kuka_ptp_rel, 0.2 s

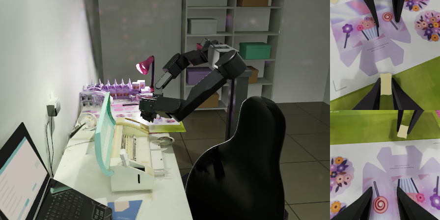R joints -54 55 95 -82 -33 36 -8, 368 -217 20, 10 72 -68, 100 -7 6, 38. L joints 50 -3 -63 56 29 -65 -39, 412 -103 40, -18 -53 -83, -94 35 -3, 16. Camera 502 1789 805, -9 -94 -34, -100 9 0

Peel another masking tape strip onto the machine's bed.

R: GRIP(38.1)
L: PTP_REL {A1 0.11, A2 -0.08, A3 0.07, A4 0.25, A5 0.12, A6 0.02, A7 -0.19}
L: GRIP(11.1)
